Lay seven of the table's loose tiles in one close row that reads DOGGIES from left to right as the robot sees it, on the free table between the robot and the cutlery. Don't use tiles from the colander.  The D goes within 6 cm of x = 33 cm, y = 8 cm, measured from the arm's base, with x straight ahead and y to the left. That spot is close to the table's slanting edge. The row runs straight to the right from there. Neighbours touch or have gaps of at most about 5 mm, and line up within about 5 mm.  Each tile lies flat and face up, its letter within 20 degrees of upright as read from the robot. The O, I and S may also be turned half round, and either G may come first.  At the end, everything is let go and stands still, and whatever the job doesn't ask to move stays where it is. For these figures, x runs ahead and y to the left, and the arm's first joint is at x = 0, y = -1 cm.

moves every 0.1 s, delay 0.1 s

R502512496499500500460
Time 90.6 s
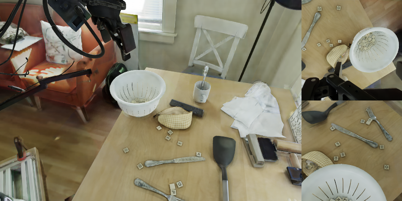C544 R477561358503597525436483575088e377501272

R504524491498500500460
R509546483495501500460
R514563476493501500465
R517577470491501500475
R518585468491501501484
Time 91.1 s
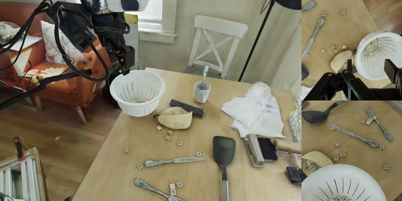C544 R479574354502598520438485577051e379500273

R517588468490501501494
R516588469490501500500
R516588472490501500500
R515588474491501500500
R515589476492501500500
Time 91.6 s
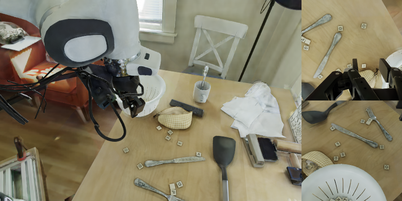C544 R484607343500600508440494580040e388500280

R514589477492501500500
R514591479494501500500
R513591482496501500500
R512588486
R511585488
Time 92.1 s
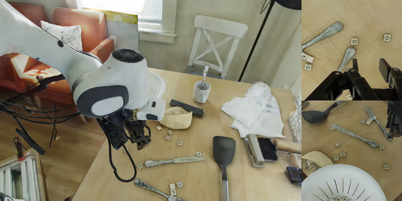C544 R487641336499600501442499581040e406503291

R509571492
R508560494
R508540497
R509525500
R510511501
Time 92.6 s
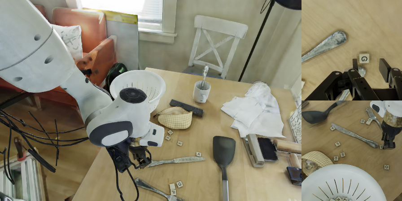C544 R487666333499600499442500582040e424511301

R509503502
R508499501
R507498501
R506498501
R505498500
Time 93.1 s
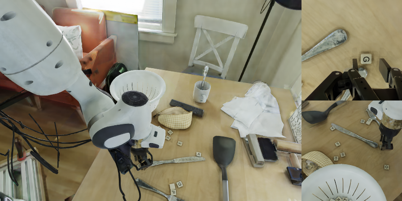C544 R488668333499600499442501582040e426512302

R505499500
R503499500
hold
hold
hold
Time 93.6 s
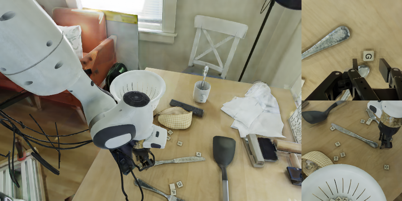C544 R490667333500600500442500581040e426512302

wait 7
R499505501500499500500
R498510501500497500500
R497512501500497500500
R497513499
R497511498
R498508498
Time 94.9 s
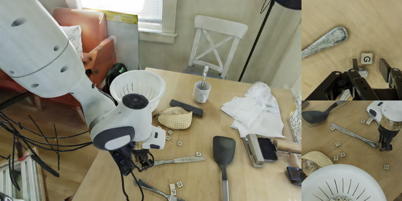C544 R489671333500600500440500580040e428514303

R498505498
R497503498
R497501498
R498500498
R498500498
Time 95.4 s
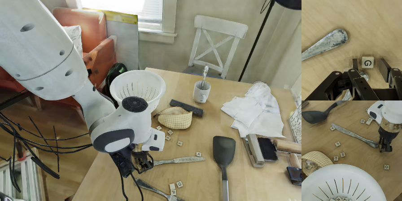C544 R488673333500600500439500580040e429515304

R498500498
R498500498
R497500498
R497499499
R498499499
R498499499
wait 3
R500498500
R500498500
R500498500500500500460
R500498500500500500460
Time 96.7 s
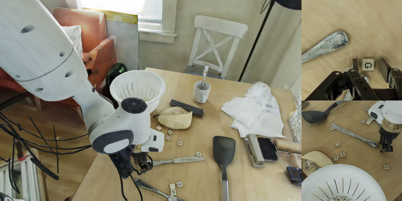C544 R488673333500600500439500579039e430515304

R500498500500500500463
R499499500500500500473
R499493500500500500482
R499487500500500500483
R496479500500508500483
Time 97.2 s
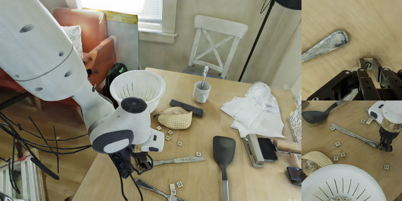C544 R488673333500600500439500579017e429514303

R492474499500516501483
R479472497499535501490
R467471495499550502490
R452478495499561502490
R443484494499567502490
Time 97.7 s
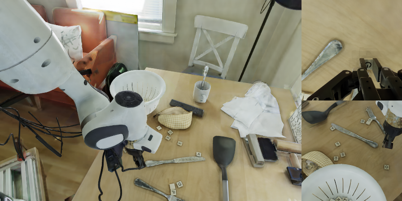C544 R484665332501600501469499595017e422510301

R442494493499569501490
R447501493499571500490
R458509495500571500490
R468514496500570499490
R482516497500557499490
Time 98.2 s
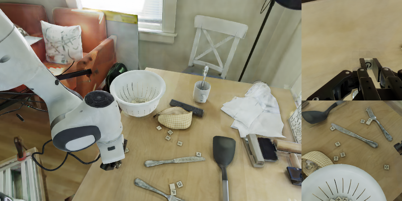C544 R465665330499600500552500585017e412505299

R491516498499544499490
R499517499499528500490
R502519500498516500490
R503518502498509500490
R504516503498505500490
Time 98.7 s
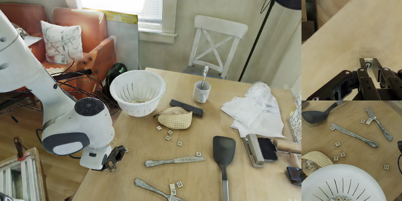C544 R461669329500600501583499555017e413506302

R505513504499504500490
R507510504499504500490
R507508503499503500490
R507507503
R506507504
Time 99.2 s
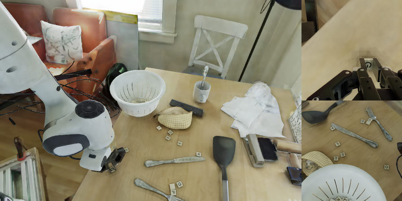C544 R460671329500600501584500554017e415508304

R505506504
R505506503
R503505502
R502503501
hold
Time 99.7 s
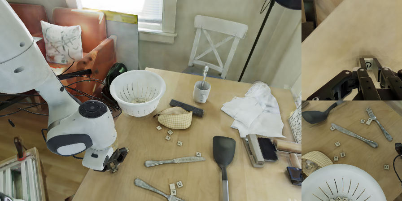C544 R462672329500600500585500552017e416509306

hold
hold
hold
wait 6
R499499500500500500519
R499499500500500500519
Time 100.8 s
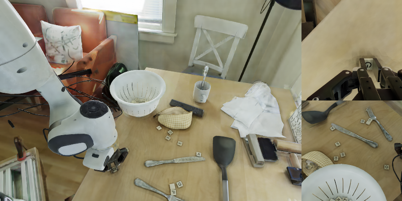C544 R462673329500600500586500552017e417509306

R499499500500500500519
R499499500500500500511
R499493500
R499487500
R509477497
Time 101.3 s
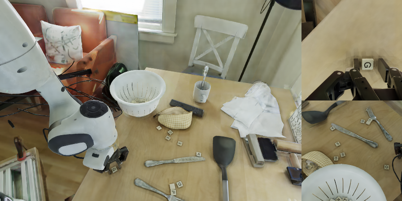C544 R462673330500600500586500552036e416509306

R517468494
R540467489501498502500
R560468486501495502500
R578477482501480502500
R588486478500465502500
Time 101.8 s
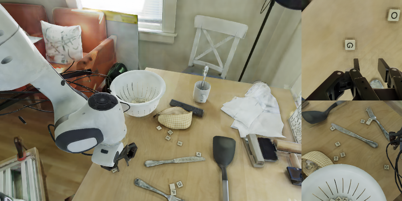C544 R474663328501600500584499554036e414506300

R593497475499452502500
R594507476498445502500
R591519481497440502500
R588527485497438503500
R575534489498438503500
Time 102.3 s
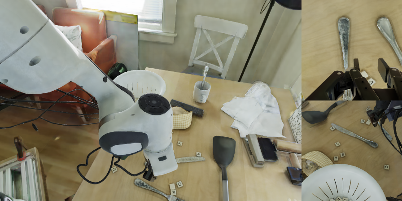C544 R507657319503600501538498592036e425511299

R564538491498438504500
R544537495499449504500
R529534498499459503500
R516525501500474503500
R508516503500484503500
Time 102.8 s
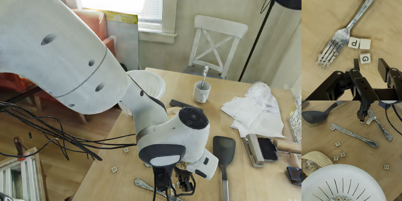C544 R525667315502600499476501597036e440522299

R505510503501491502500
R504506502501494502500
R503506500501496502500
R502506499501496502500
R502506499501498502500
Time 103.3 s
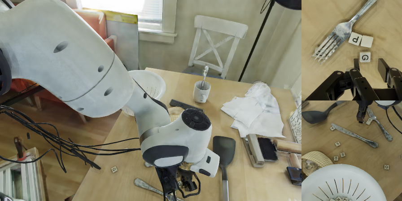C544 R527669316501600499467501595036e443524299

R501505500
R501503501
R500502502
R500500502
R499499502
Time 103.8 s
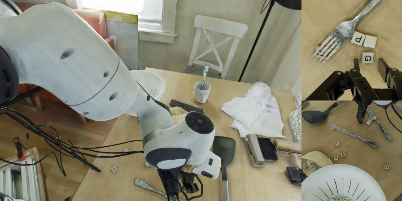C544 R527670315500600500466500594036e444525299

hold
hold
hold
hold
hold
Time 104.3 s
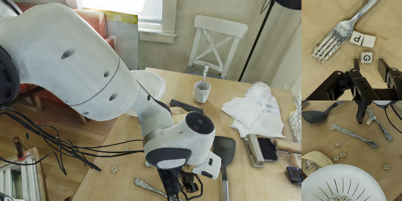C544 R527671316499600500466500594036e444525299

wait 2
R499502499
R499505499499501500500
R498506499
R498508498
R497508498
R497508498
R498506499
R499505499
R499504499
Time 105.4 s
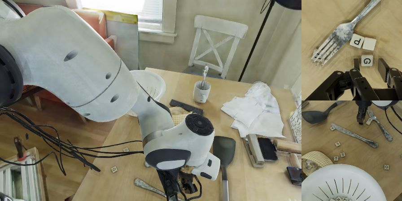C544 R526672316499600500466499594036e445526299

R500504499
R500504499
R500503499
R501502500
R501501500
hold
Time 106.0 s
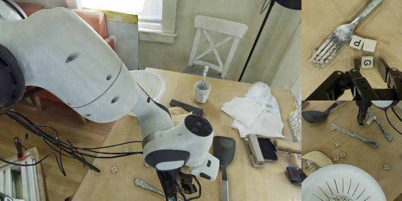C544 R526673316499600500466500594036e445526299

hold
hold
hold
hold
R500500499500500500464
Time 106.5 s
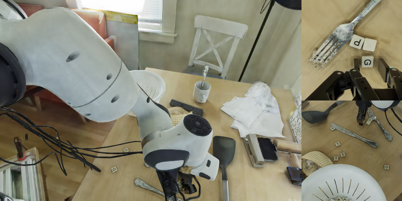C544 R526673315500600500467500594036e445526300

R500500500500500500464
R500500500500500500467
R500500500500500500476
R500494500500500500483
R500488500500500500483
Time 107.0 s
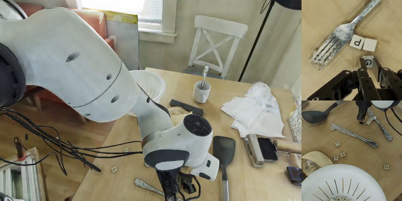C544 R526673315500600500467500594017e444526300

R489477501500500500483
R478466502
R450462505500506500490
R425462507500512501490
R405469508500531501490
R396476508500547500490
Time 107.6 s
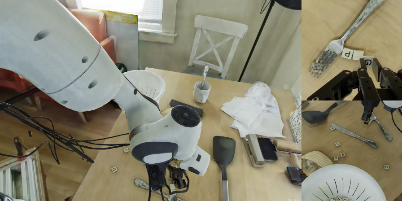C544 R516666317500600499476501597017e436519299

R395485507501557499490
R421489504501543499490
R423494504502547499490
R431500503502554499490
R431506504501563499490
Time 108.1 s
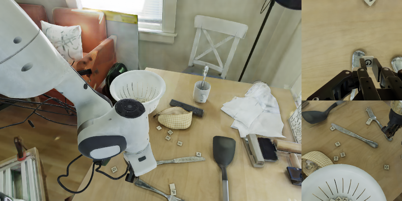C544 R484664320500600499537501593017e420508299

R444512505501555500490
R459515504501546500490
R478515503501529500490
R491515502501516500490
R498513503501507500490
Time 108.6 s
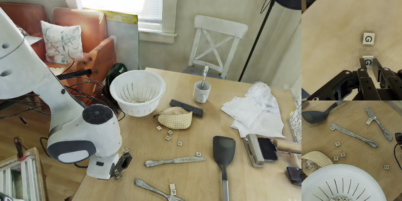C544 R467669321500600500583500556017e415507301

R500512503500503500490
R500508505
R500505507
R500503510
R499502511
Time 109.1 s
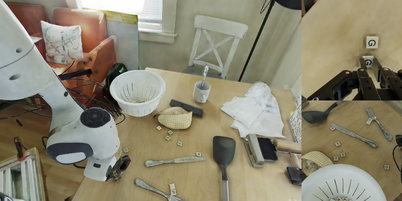C544 R466672321500600499586500552017e417508303

R500502511
R500501510
R501501509
R501501508
R501501507
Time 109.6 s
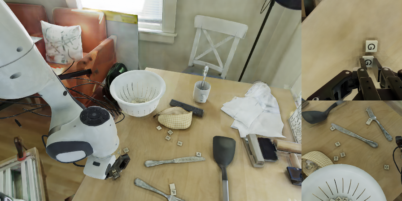C544 R465672323500600499586500552017e417508304

R502501506
R502501506
R501502505
R500502504
R500502502
hold
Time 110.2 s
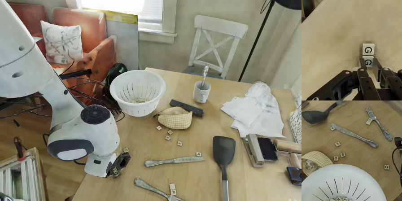C544 R465672324501600500585500552017e417509304

hold
hold
hold
hold
hold
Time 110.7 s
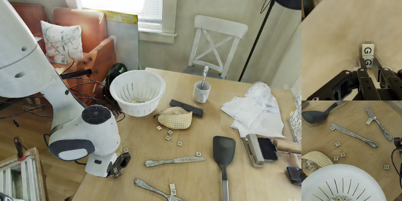C544 R466673324500600500585500552017e418509305

hold
hold
hold
R499499500500500500520
R499499500500500500520
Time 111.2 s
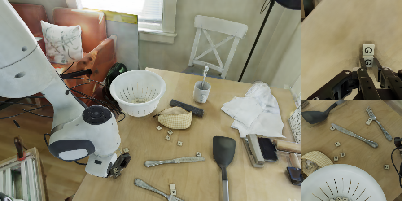C544 R465673324500600500586500552017e418509305

R500499500500500500520
R500499500501500500511
R500493500
R500487500
R502475506500489500500
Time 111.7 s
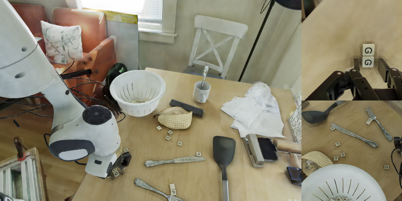C544 R465672324500600500586500551036e417509304

R503466511500478500500
R508464532501459500500
R511466550501444500500
R515481560501432499500
R517497564500426499500
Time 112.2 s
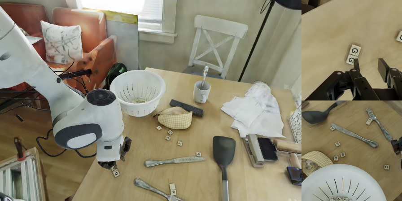C544 R468663334499600500557500582036e412506300

R515515552499424500500
R514530540498423500500
R512535521498435500500
R511534509498448500500
R510525503499467499500
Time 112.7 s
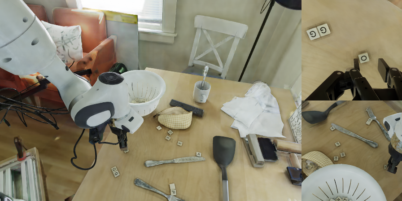C544 R471665351499600500472499596036e416509306

R508516502500480498500
R506509503500489498500
R505505504501493498500
R504504503501495498500
R504504502501496498500
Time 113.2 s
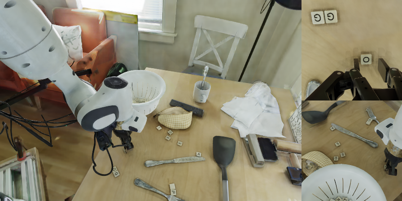C544 R472669351498600499454500589036e420512309

R503504501500497499500
R502504500
R501503500
R501501501
hold
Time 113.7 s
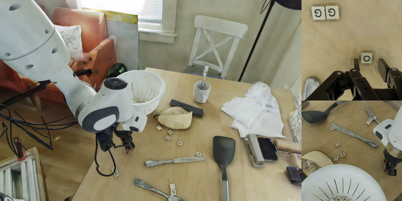C544 R473670352500600500451500587036e421513310

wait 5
R499503499
R499506499
R499508499
R499509499
R499508499
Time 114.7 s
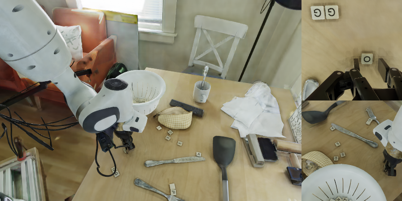C544 R473671352499600499451500587036e422513310

R499506499
R499504500
R500502500
hold
hold
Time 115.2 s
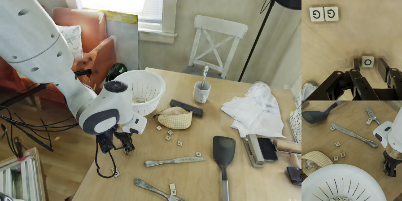C544 R472672351499600499451500587036e423514311

R500501500501500499464
R500501500501500499464
R499501499500500500467
R498501499500500500476
R498494499500500500483
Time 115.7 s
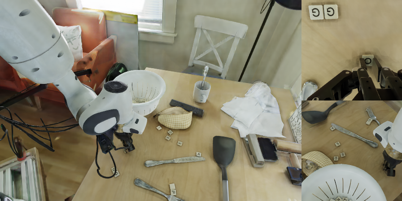C544 R473673352500600500451500587017e423514311

R498488499500500500483
R495481496500489500483
R492473493500478500490
R481469483500458500490
R472468474499441501490
R464475466499430501490
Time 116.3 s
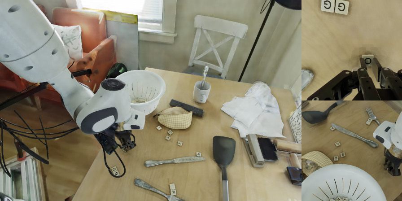C544 R471669351500600501429500570017e421512308

R461482462499425500490
R465492465499423500490
R471499471500422499490
R480504480500435498490
R488507487500448498490
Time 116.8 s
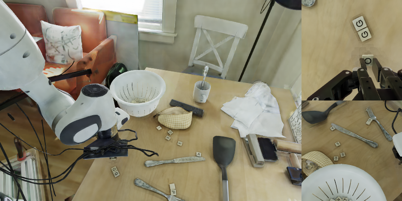C544 R459667340499600500402499482017e416507300

R495509493500468499490
R499511497500483499490
R503511498501492500490
R505510497500496500490
R507507495
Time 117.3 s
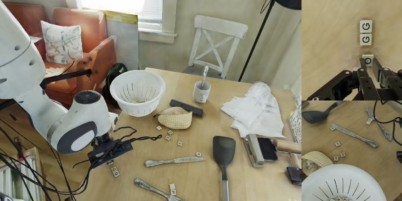C544 R456671337499600500414499449017e418508300

R509504494
R510502494
R510500494
R510499495
R509499496
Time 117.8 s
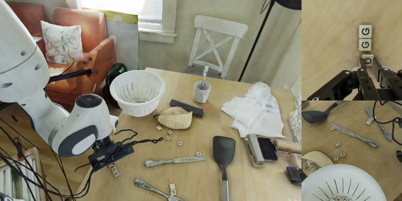C544 R457672336499600500414499448017e420509300

R508499497
R507499498
R507499499
R506499499
R504500499
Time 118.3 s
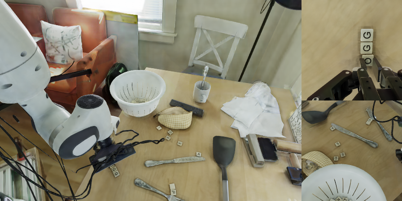C544 R458672335499600500415499448017e420509300

hold
hold
hold
hold
hold
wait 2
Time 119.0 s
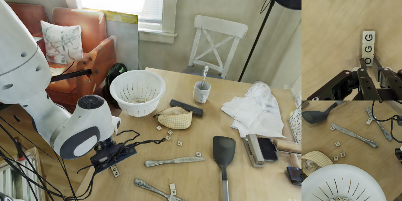C544 R459672334500600499415499448017e420509300

hold
hold
hold
R500500500500501500519
R500500500500501500519
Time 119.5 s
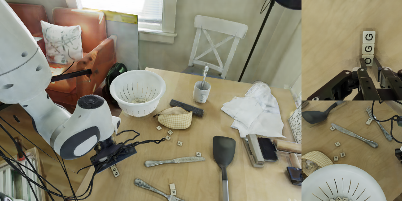C544 R459672335500600499415499448017e420509300

R500500501500501500519
R500500501500501500510
R500494501
R499488500
R508478507
